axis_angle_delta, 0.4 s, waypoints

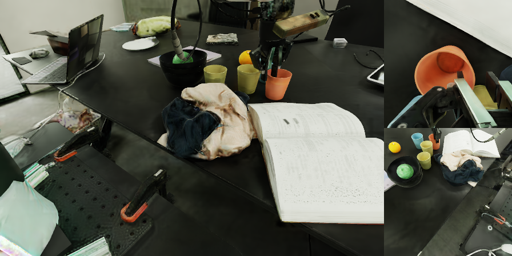R 702 -56 86, 10 -5 -99, -90 42 -11, 33. Camera 56 -314 371, 60 54 -59, 66 -75 -3

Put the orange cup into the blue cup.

position: 0.1 -0.1 -0.5; rotation: -0.47 -0.88 0.01 1.3; gripper: 0.0
